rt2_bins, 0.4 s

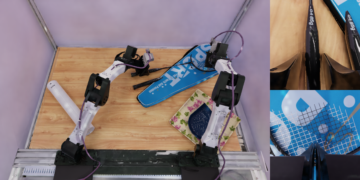R 583 -449 48, 72 -7 -70, -9 -100 2, 0. L 537 -64 24, 19 -83 -52, -98 -22 -1, 37. Camera -162 14 982, 50 0 -86, 1 -100 1

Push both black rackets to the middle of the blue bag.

0 128 128 128 128 128 128 255 123 141 144 127 128 128 149
